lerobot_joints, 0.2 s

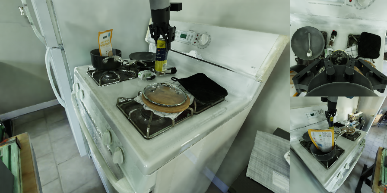R joints -179 -63 86 -127 -89 -4, 710 146 185, 25 2 -97, 8 -100 0, 54. Camera 248 -356 330, 51 68 -53, 82 -58 4
{"j1.pos": -179.3, "j2.pos": -63.1, "j3.pos": 85.9, "j4.pos": -127.1, "j5.pos": -89.0, "j6.pos": -4.0, "grip.pos": 63}

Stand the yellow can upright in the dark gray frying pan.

{"j1.pos": -178.9, "j2.pos": -63.9, "j3.pos": 84.1, "j4.pos": -125.2, "j5.pos": -89.2, "j6.pos": -3.6, "grip.pos": 16}
